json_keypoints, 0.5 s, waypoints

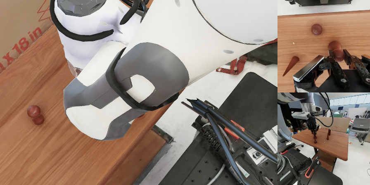R 517 41 58, 1 0 -100, 0 100 0, 31. Camera 231 255 831, 28 -32 -90, -75 -66 0
{"arm": {"points": [516.4, 41.5, 178.3, 517.0, 15.8, 58.4, 517.0, 66.6, 58.2]}}

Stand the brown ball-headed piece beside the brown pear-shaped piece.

{"arm": {"points": [513.9, 40.8, 178.0, 514.6, 30.4, 58.1, 514.6, 50.4, 58.0]}}
